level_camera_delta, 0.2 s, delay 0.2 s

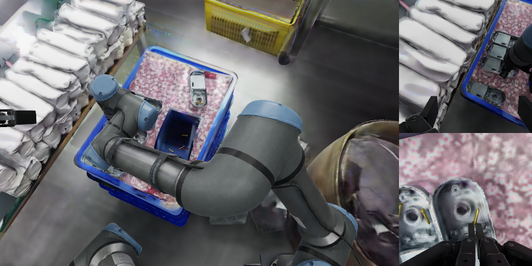R -261 942 438, -1 100 0, -52 0 -86, 3. L -406 541 289, -3 87 48, 100 1 5, 88. Camera 979, 1 91 42, 100 -1 0

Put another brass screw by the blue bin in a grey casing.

R514460499501499499516
